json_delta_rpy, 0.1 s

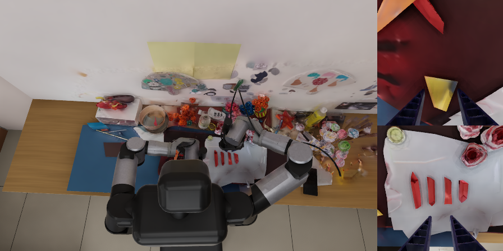R 296 -257 135, 0 0 -100, 0 -100 0, 28. L 241 -53 18, -1 2 -100, 63 -78 -3, 48. Camera 7 -46 1308, 35 1 -94, -3 -100 -2

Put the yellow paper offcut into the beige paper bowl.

{"right": {"grip": 0.26}, "left": {"position": {"x": -0.1, "y": -0.2, "z": -1.4}, "grip": 0.47}}
